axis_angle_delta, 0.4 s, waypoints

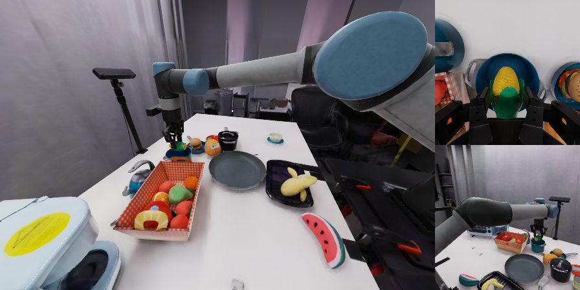R 868 -16 130, 0 1 -100, 8 -100 -1, 45. Camera 532 434 427, 27 -82 -50, -95 -31 0

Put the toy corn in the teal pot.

position: -0.1 0.0 -6.5; rotation: -0.14 0.73 -0.67 0.1; gripper: 0.5
